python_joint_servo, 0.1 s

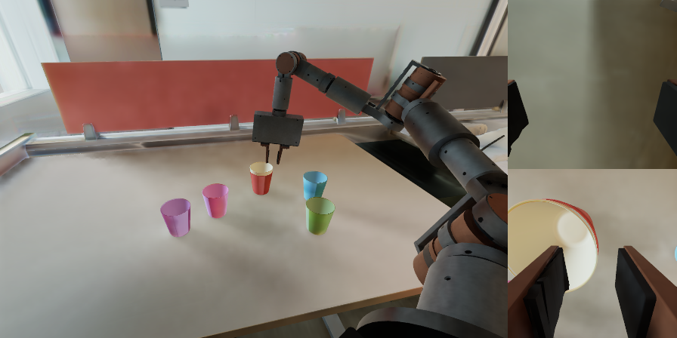R joints 15 35 10 -64 93 109 64, 655 -504 128, 4 7 -100, -64 -76 -8, 28. L joints -63 -91 92 -99 14 50 -20, 439 501 -473, 40 9 -91, 1 -100 -9, 72. Torso joints 232. Base. Head -36 29. Camera 129 -41 476, 70 -52 -48, -59 -81 0
right.servo_j([0.265, 0.608, 0.166, -1.122, 1.629, 1.903, 1.110])
right.gripper.move(0.028)
left.servo_j([-1.093, -1.597, 1.612, -1.730, 0.250, 0.873, -0.348])
left.gripper.move(0.072)
torso.move(0.232)
base.move(0.000, 0.000, 0.000)
head.move(-0.628, 0.500)

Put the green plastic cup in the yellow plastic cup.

right.servo_j([0.277, 0.614, 0.170, -1.110, 1.628, 1.915, 1.107])
left.gripper.move(0.071)
head.move(-0.626, 0.498)
